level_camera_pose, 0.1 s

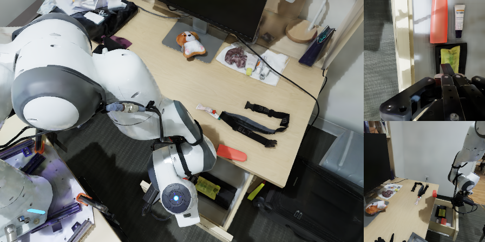R 19 972 209, 9 96 26, 50 -26 82, 0. Camera 931, 0 89 45, 100 0 0
R505743302509596526550474582000

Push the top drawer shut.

R510747278520590538547457577000
